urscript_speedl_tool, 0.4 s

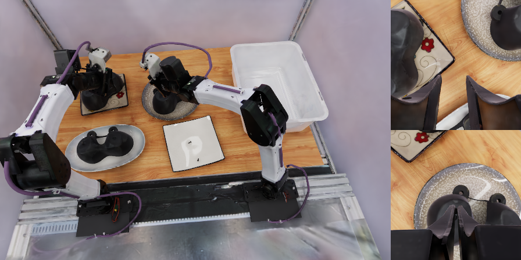R -156 685 569, -68 46 57, 56 -18 81, 6. L -328 660 541, 33 65 68, 90 -1 -43, 29. Camera 847, -1 88 47, 100 1 0

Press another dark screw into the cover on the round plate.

speedl(in_tool([0.004, -0.002, -0.002, -0.01, 0.00, 0.01]), a=5) # right
rq_move(255) # right
speedl(in_tool([-0.001, 0.000, 0.001, 0.00, 0.00, 0.00]), a=5) # left
rq_move(169) # left
